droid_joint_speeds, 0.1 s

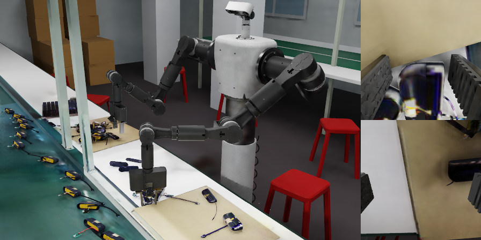R joints -69 74 101 -107 14 130 -6, 488 -442 88, 1 -1 -100, -2 -100 0, 80. L joints -136 -108 115 -43 -7 91 -99, 667 197 17, 0 -1 -100, 94 -35 1, 48. Camera 1337 1414 872, -53 -78 -34, -83 56 0

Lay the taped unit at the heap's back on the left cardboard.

[0.00, 0.00, 0.00, 0.00, 0.00, 0.00, 0.00, 0.00, 0.02, -0.05, 0.12, -0.01, -0.05, 0.00, -0.27, 0.41]
